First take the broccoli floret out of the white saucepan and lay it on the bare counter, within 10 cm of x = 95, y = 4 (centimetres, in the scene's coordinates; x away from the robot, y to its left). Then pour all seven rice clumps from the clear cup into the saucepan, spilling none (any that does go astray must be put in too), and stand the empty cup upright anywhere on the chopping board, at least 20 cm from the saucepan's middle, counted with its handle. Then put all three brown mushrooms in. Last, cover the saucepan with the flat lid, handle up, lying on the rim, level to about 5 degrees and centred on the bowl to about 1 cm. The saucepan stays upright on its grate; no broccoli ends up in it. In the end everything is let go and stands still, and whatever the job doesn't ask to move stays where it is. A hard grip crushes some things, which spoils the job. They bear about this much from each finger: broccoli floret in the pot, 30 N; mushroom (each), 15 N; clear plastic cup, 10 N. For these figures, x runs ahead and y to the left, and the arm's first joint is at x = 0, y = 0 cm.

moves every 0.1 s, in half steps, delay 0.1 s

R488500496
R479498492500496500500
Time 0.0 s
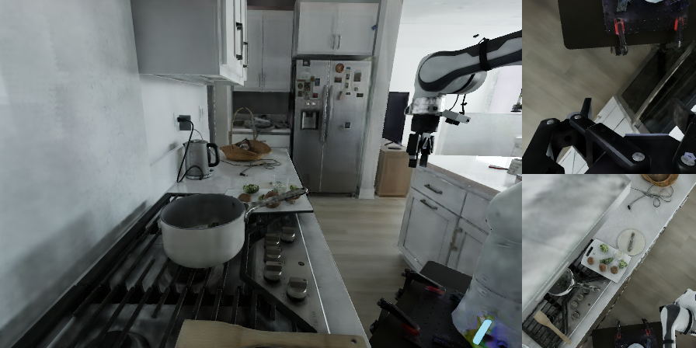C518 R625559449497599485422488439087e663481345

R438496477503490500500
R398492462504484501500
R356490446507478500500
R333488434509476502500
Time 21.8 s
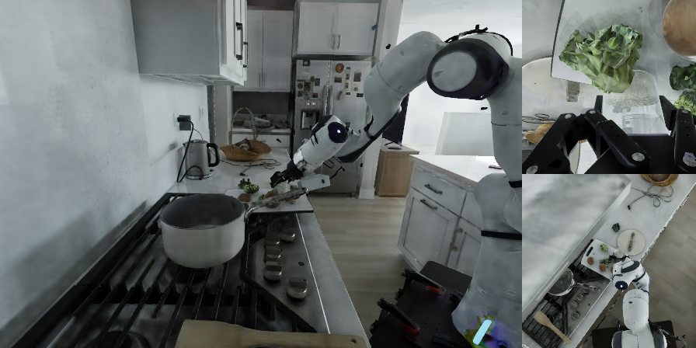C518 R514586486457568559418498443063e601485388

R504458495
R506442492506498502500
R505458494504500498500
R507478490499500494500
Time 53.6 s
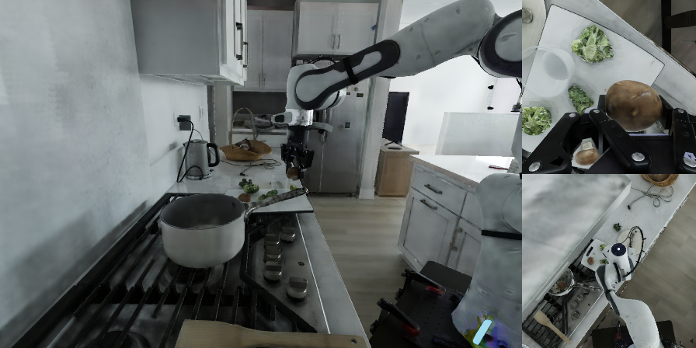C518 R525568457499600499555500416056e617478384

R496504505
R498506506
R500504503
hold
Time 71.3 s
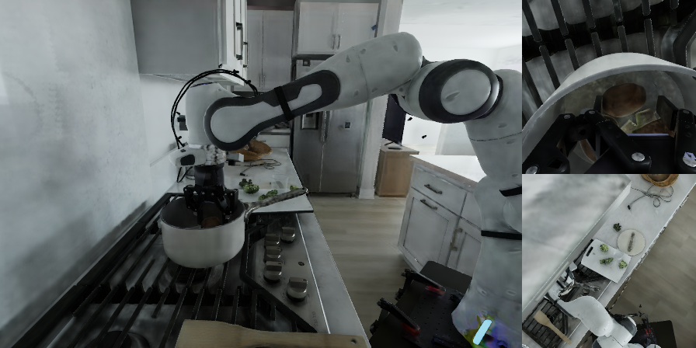C518 R464586400501600501597499476065e580499378

R500504500
R501502498
R500498500
hold
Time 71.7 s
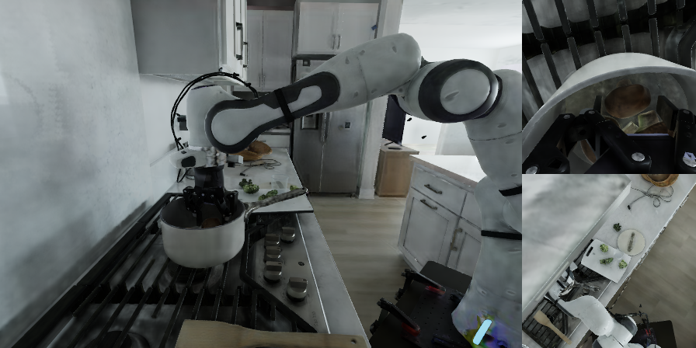C518 R464587400501600500597499478065e580499378

hold
R501498498
R501496498
hold
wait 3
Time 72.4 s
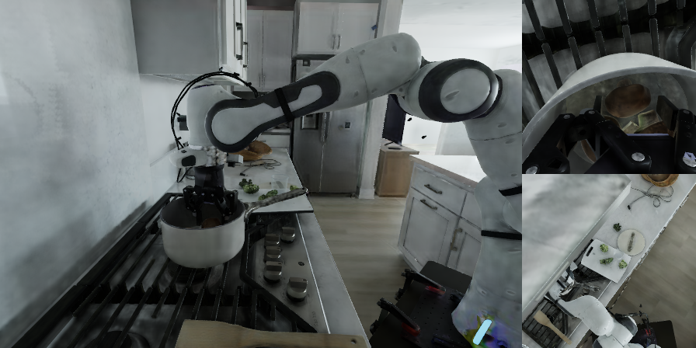C518 R464587400500600500597500478065e580498379

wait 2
R502494497
R501488498
R503450500
R503414500
R510378517498510499500
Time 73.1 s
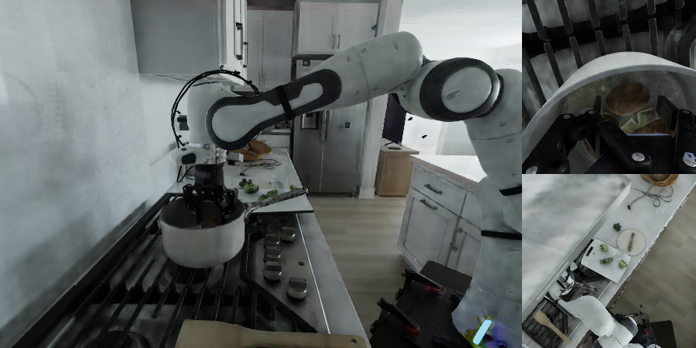C518 R464583400500600500597500478065e581497379

R516356536498520499500
R531368580498546499500
R543390614500568497500
R557430649500590497500
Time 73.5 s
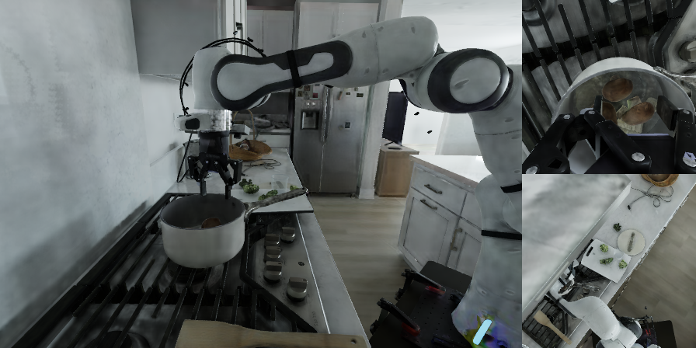C518 R469563409499600499593501463065e585494381

R564462669500602497500
R570486675501610496500
R572498675499612494500
R573502671498612496500
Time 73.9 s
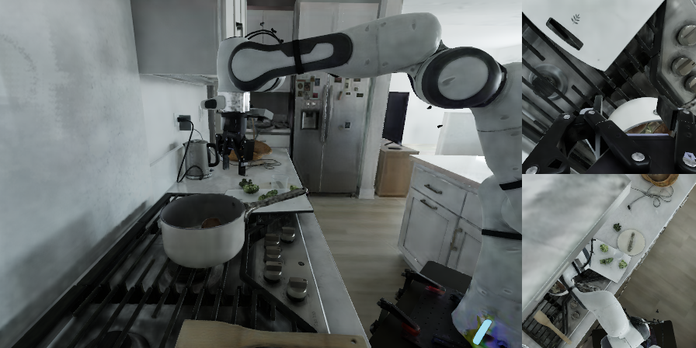C518 R479557436499600500562500422065e589492387

R570504668500612497500
R567512669500616497500
R563520671500618497500
R557530669501620498500
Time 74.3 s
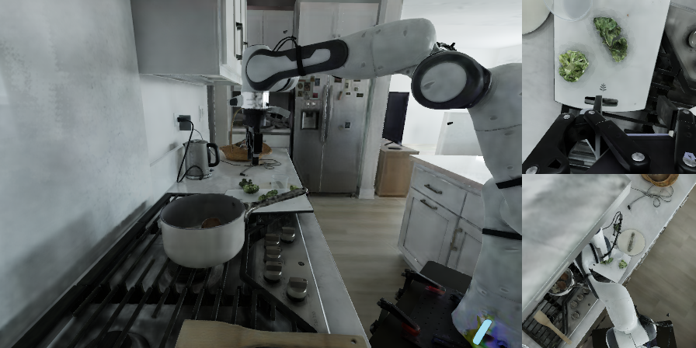C518 R493558463498600498509499400065e591493394

R549534670501620498500
R542536670504618498500
R538536672506618499500
R536542670507610500500
